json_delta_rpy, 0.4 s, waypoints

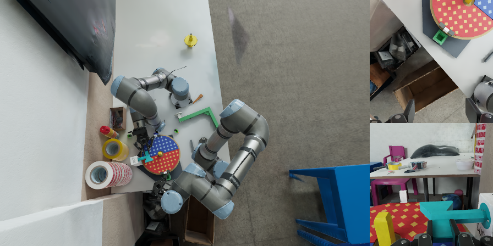R 381 3 131, 15 97 -21, 99 -15 -1, 25. L 296 299 391, 0 -1 -100, -87 -50 1, 66. Camera 219 244 1429, -11 -24 -96, -91 42 0

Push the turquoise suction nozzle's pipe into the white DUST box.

{"right": {"position": {"x": 4.8, "y": -1.4, "z": 1.0}, "rotation": {"roll": 0.1, "pitch": -0.1, "yaw": -0.2}, "grip": 0.00}, "left": {"position": {"x": 0.1, "y": 0.1, "z": -0.2}}}
